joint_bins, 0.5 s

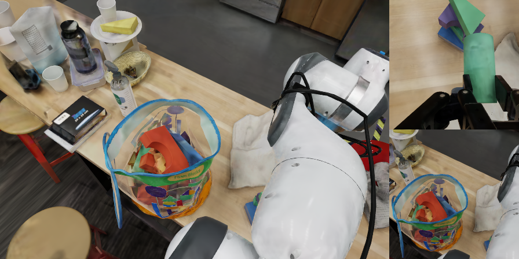R joints -27 20 15 -85 0 85 7, 559 -126 212, -31 14 -94, 33 94 4, 32. Camera 147 -10 882, 50 22 -83, 41 -91 0

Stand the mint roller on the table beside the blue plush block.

129 161 124 147 120 121 120 0
